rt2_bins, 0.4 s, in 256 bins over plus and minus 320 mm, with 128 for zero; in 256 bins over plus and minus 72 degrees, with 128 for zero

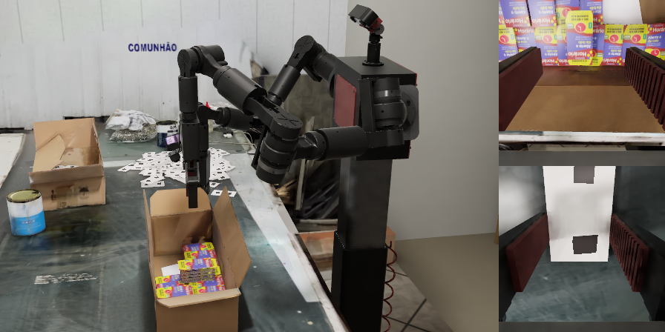R 480 -54 18, 1 1 -100, -20 -98 -1, 48. L 515 390 267, 0 0 -100, 8 -100 0, 66. Camera 506 1777 862, -10 -93 -34, -99 10 0

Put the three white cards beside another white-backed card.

0 128 128 128 128 128 127 136 128 128 128 128 128 128 51
